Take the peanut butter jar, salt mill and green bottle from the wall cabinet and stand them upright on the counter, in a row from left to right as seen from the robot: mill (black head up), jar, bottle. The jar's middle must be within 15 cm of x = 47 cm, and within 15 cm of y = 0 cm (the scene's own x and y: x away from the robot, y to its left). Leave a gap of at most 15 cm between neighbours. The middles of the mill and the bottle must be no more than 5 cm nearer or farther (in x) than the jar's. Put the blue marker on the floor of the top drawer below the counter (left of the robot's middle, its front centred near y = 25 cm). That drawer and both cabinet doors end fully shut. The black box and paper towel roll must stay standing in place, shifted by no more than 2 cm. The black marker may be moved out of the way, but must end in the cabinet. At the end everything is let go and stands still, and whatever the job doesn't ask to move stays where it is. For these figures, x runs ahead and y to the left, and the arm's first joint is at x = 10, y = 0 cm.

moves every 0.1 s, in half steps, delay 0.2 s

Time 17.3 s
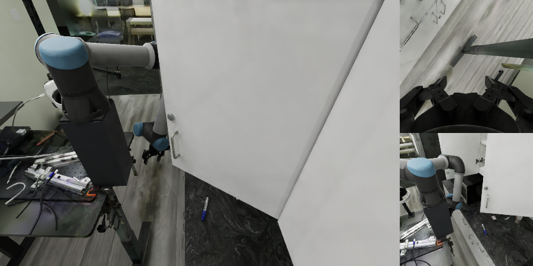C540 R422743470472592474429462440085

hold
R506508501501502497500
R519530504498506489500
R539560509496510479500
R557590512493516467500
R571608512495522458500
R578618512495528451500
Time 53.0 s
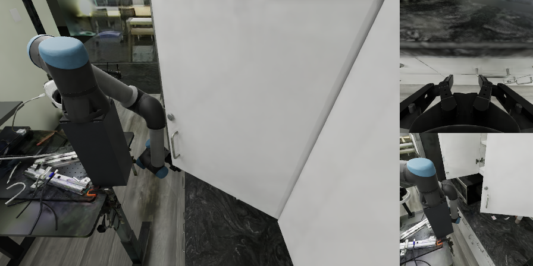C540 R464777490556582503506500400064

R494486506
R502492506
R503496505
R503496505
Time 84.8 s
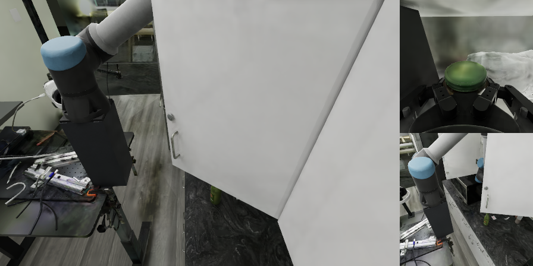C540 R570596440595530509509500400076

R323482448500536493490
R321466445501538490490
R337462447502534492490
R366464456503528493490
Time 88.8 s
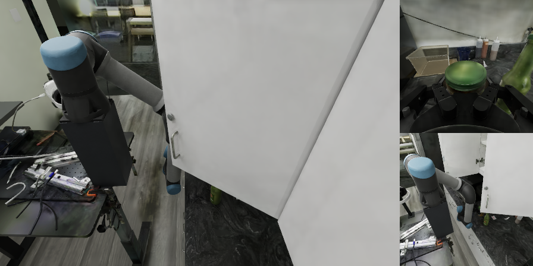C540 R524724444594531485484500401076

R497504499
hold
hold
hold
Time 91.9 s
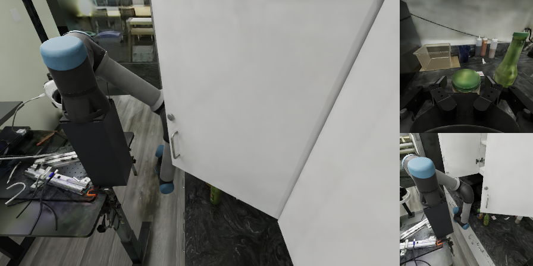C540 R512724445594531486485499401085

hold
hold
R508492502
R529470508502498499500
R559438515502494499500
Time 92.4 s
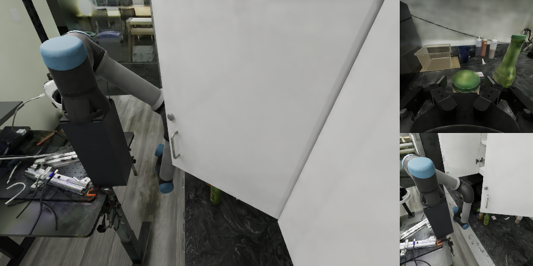C540 R512723445594531486485499401085

R588400520503490501500
R607366520501488502500
R612334517502486499500
R608310510501484497500
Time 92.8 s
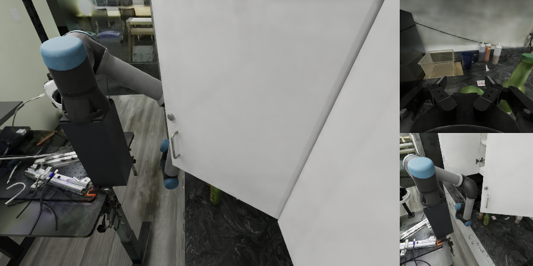C540 R523710448594531490489501401085

R595290504501482497500
R578280496502482499500
R554278492501484497500
R533288489501484497500
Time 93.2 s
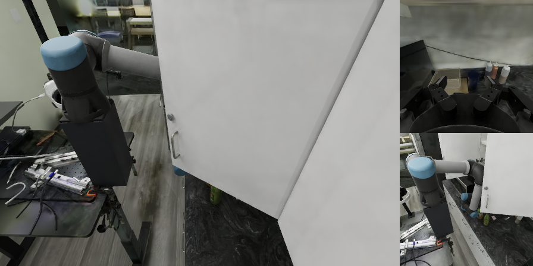C540 R541676450595531500499501400085

R514308489500486496500
R501338490501488497500
R493378493501492497500
R492424495500494500500
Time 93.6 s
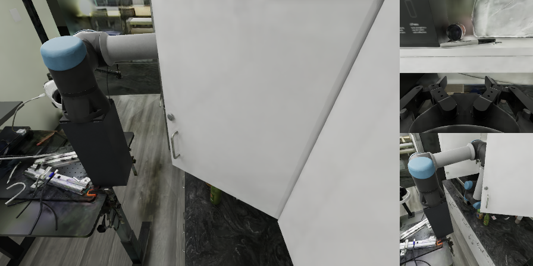C540 R547640448595529509509502400085

R496466498
R499492498
hold
hold
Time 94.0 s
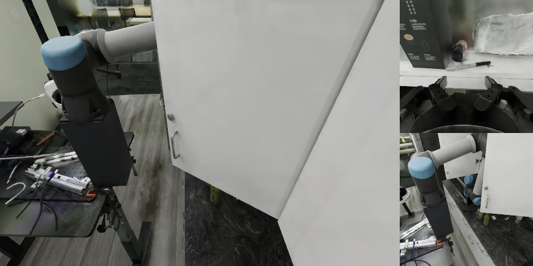C540 R546627447595528512512502401085

hold
R515472502498492501500
R540418503496478505500
R547392503494472506500
R529424501497482502500
R507476500498494501500
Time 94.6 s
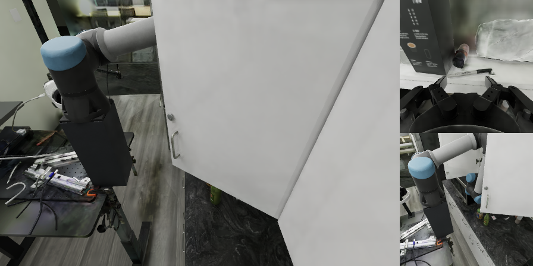C540 R550619447593530519519501402085

hold
hold
hold
hold
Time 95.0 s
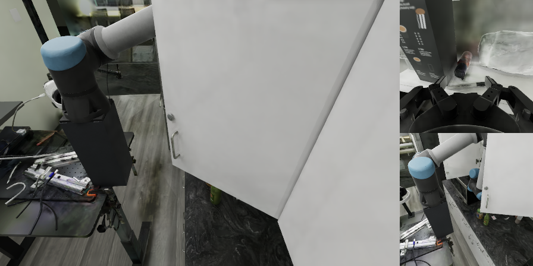C540 R552612448592531523525500403085

R510504505502492496488
R521506511503486493488
R530510514504480491489
R526510512503482493500
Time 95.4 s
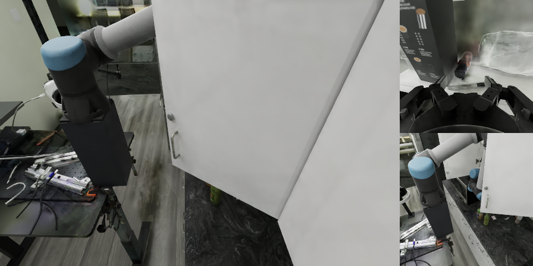C540 R553613448592530526527500404078

R526512512503482493487
R525512513501482494488
R528514515503480493489
R525514513501482494500
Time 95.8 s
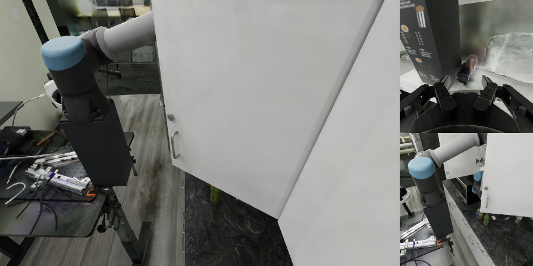C540 R558613450590525537538500408065

R524514511502482496500
R521512511501482497500
R522510512502482499500
R520510513500480500500
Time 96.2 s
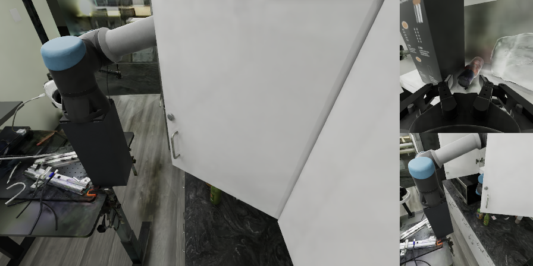C540 R563615453586521547549500413060

R518510514499480503500
R519510512499480503500
R520508509501486502500
R522504505500490500500
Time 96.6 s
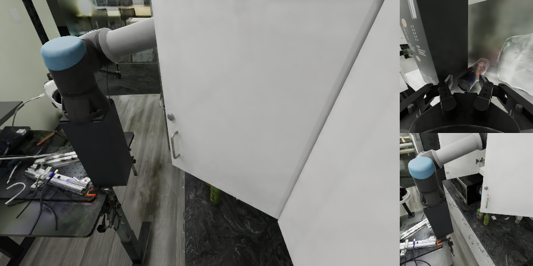C540 R566616455579521558559500419060

R520506502500492500500
R522506501500494500500
R516508492500502500500
R512510485500512500500
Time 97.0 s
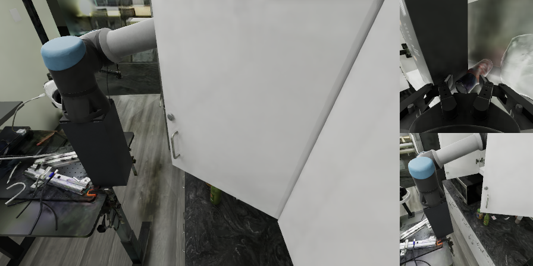C540 R569616456575521562564500423060

R503514479500520500500
R501514478501522502500
R496514479501524502500
R495514477501524502500
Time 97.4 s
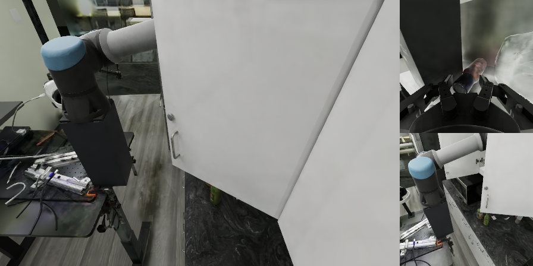C540 R572617453579520557559499419060

R493514478500524500500
R492514476499524503500
R491512478499524503500
R492512476501524502500
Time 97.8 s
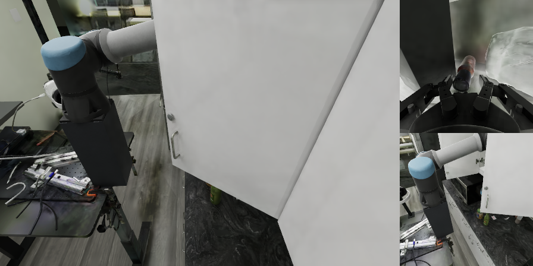C540 R572618449587520545546500411060

R500508486500518500500
R508510497500514500500
R513508509500506500500
R515508512
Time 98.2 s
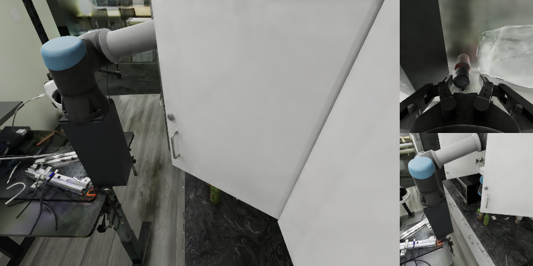C540 R571619445592521533534500406060

R516506514
R517508515
R517508515
R516508514
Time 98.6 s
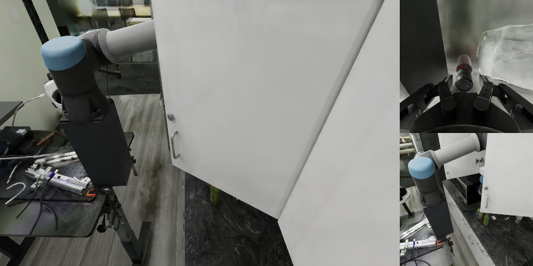C540 R574619447593520531532500405060

R511506510
R503506505499500503460
R499506503499500503460
R498506501501500502460
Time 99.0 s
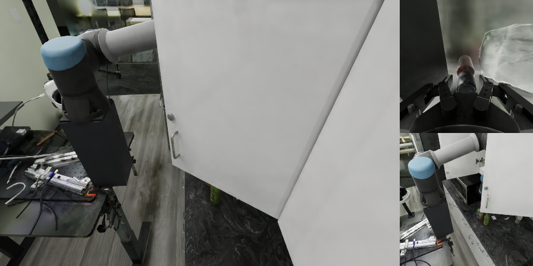C540 R577619449593520531532500405059

R501502502500500500460
R500502500500500500463
R500502500500500500463
R500502500500500500463
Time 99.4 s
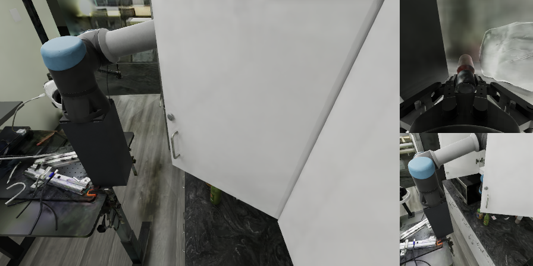C540 R577620449593521531532500405037

hold
hold
hold
hold
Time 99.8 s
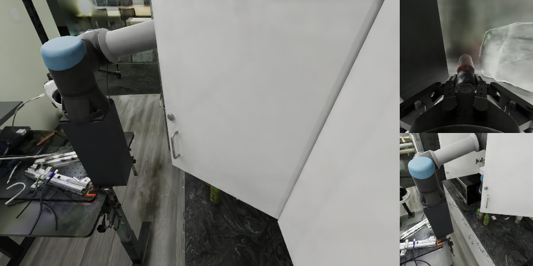C540 R577620449593521531532500405037

R499490498
R497480499
R493470497
R491466496
R490462495
R491462496
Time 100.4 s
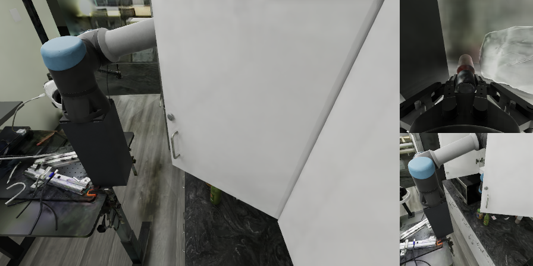C540 R576617449593521531532500405037

R496472498
R499484498
R502490499
R502490499
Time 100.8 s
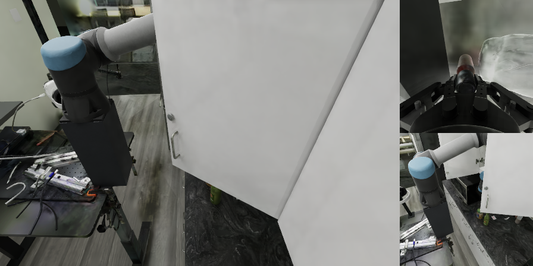C540 R574613449593522531532500405037

R502490499
R502490499
R500492500
R500496500
hold
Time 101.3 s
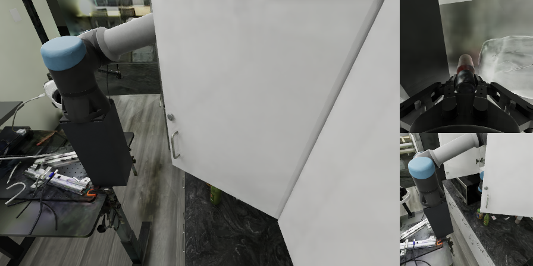C540 R574613449593521531532500405037

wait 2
R497494499502502503490
R487484501502506511490
R465470501502514525490
R436460503499520536490
R401456501497524544490
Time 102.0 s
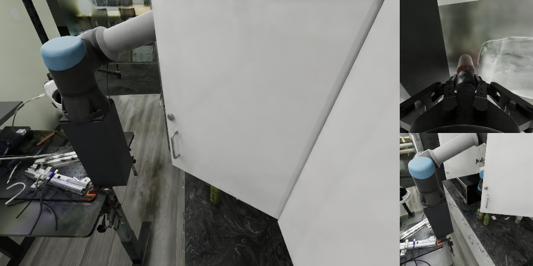C540 R573611448592525529530502405037

R367458496495526548490
R334464488491528550490
R310470480487528551490
R300478472484524546490
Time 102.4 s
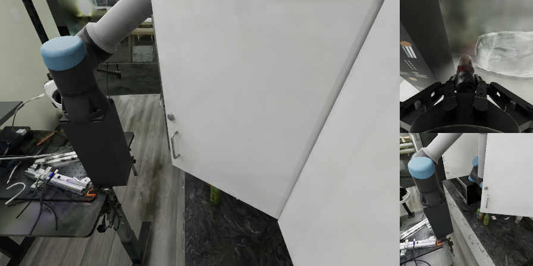C540 R554603448586549515514506401037

R312484467482520539490
R344490470485514528490
R397496480488510519490
R451500490494504509490
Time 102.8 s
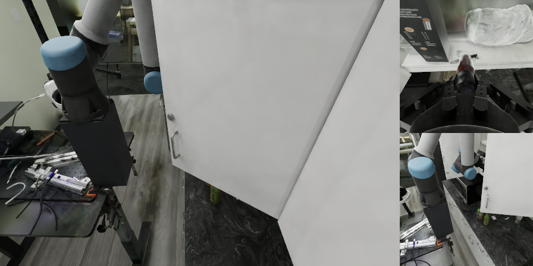C540 R520599443570571498499498400037

R486502497
hold
R497504499
R498504501
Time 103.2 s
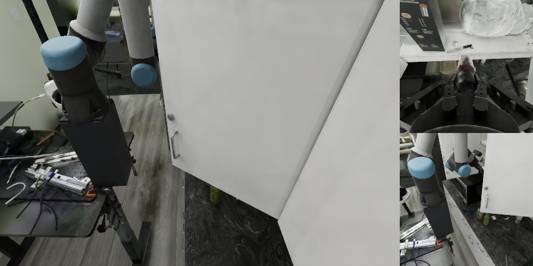C540 R511598441566575493496493400037

R498504501
R497504499
hold
R504510502501500502490
R518532510503498508490
R535566523502498515490
R552604534503496524490
R561636544503496531490
R562664550505494537490
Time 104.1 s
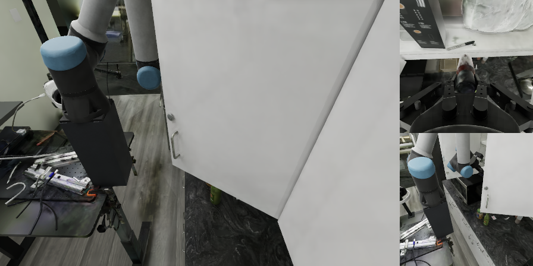C540 R515606443561579494498494400037

R559688560503494543490
R548708565503494546490
R534720566502496548490
R514726564503496550490
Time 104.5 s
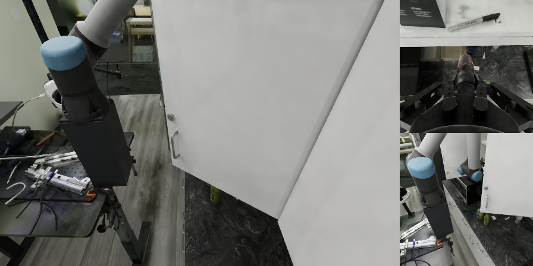C540 R526635452541591498502496400037

R496726561501498551490
R480718558499498548490
R465704550497498544490
R454682543499498540490
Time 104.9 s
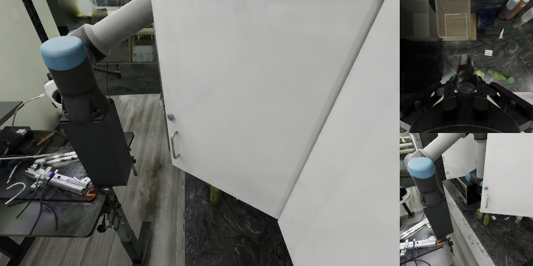C540 R528675464512599499505499400037

R449658535499500536490
R452628528499500532490
R460598518496500524490
R471560511498500515490
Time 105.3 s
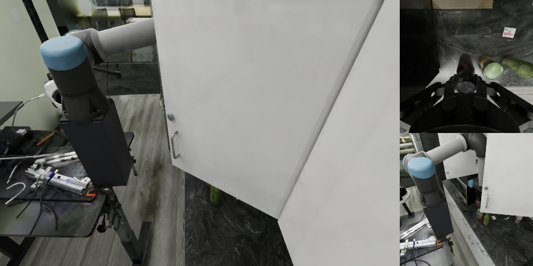C540 R521706471487599498506499400037

R484528505499500506490
R494508502
R498504501
R498504501
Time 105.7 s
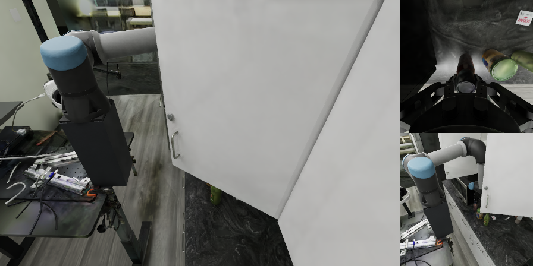C540 R517716473479598497506498400037

R496504500
R497502499
hold
hold
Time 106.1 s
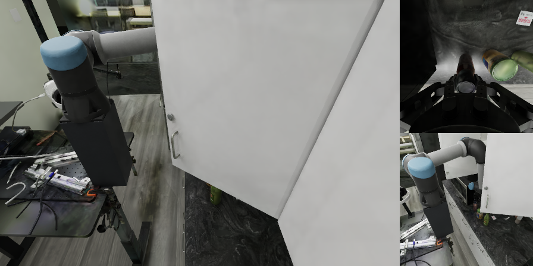C540 R516717473479598497506498400037

hold
R500510500
R500520500501500502490
R500524500
R500520500
R500516500
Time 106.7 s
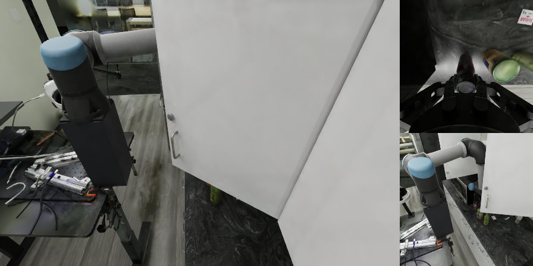C540 R516719473478598497506498400037

R501516502
R503510501
R503504501
R500500500500500500521
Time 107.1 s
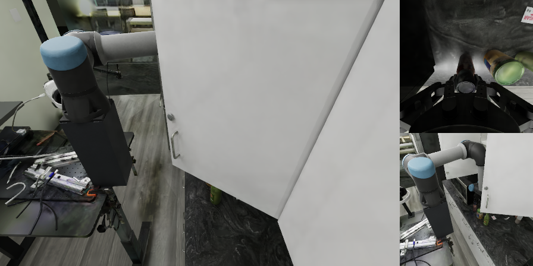C540 R516722473478597497506498400037

R500498500500500500521
R500498500500500500521
R500498500500500500513
R501486502500500500496
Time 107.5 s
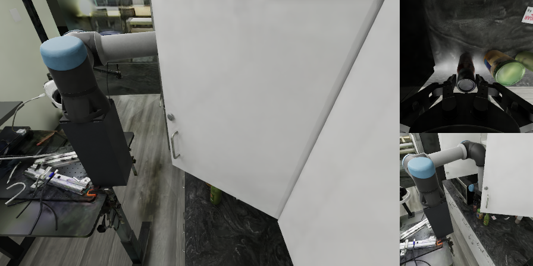C540 R516722473478597497506498400051

R502474499500500500495
R503464501500500500495
R503462501
R504462502
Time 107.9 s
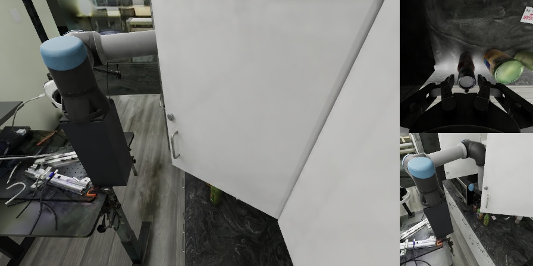C540 R516720473478597497506498400053

R503462501
R506462501
R506466501
R506470501
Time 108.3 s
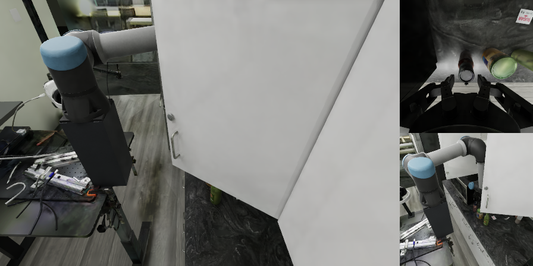C540 R516714473477597497506498400053

R503476501
R503484501
R503490501
R506494501
